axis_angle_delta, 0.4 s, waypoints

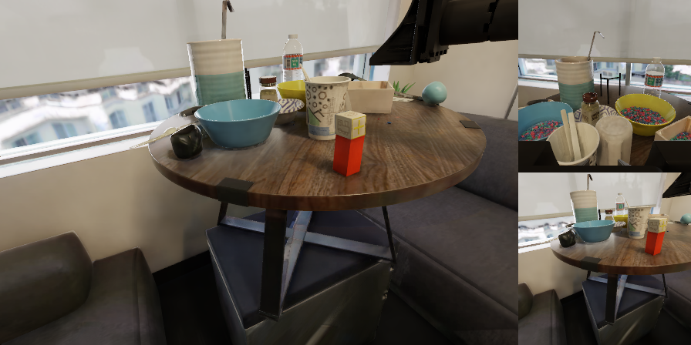R 484 37 143, 99 14 -6, 14 -99 -1, 32. Camera 207 493 189, 74 -48 -47, -57 -82 -6

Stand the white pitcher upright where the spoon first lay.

position: 0.8 -1.1 -5.5; rotation: -0.21 0.98 -0.01 6.2; gripper: 3.2
